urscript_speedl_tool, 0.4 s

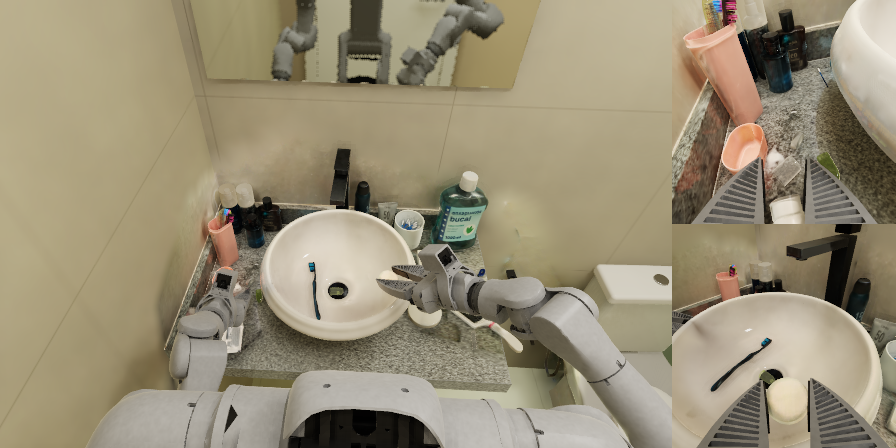R 124 794 601, -55 57 61, 73 -2 68, 42. L -248 930 657, 0 63 77, 97 17 -15, 42. Camera 981, 0 72 69, 100 0 0

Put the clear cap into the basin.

speedl(in_tool([0.040, 0.012, 0.174, 0.12, -0.14, -0.15]), a=5) # right
rq_move(192) # right
speedl(in_tool([-0.025, 0.006, 0.060, -0.02, 0.01, -0.03]), a=5) # left
rq_move(164) # left
